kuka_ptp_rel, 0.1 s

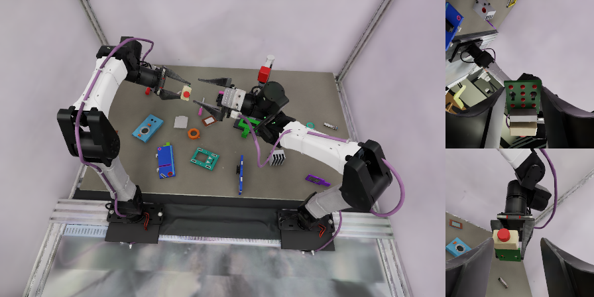R joints 44 82 58 42 -40 -35, 262 73 377, 8 97 24, 69 -23 68, 57. L joints -1 101 99 -70 59 -57, 339 138 299, 13 -86 -49, 66 -29 69, 43. Camera -192 -1 869, 49 1 -87, 4 -100 2

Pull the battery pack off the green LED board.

R: GRIP(55.9)
L: PTP_REL {A1 -0.28, A2 0.23, A3 0.51, A4 0.07, A5 0.24, A6 -0.81}
L: GRIP(30.4)
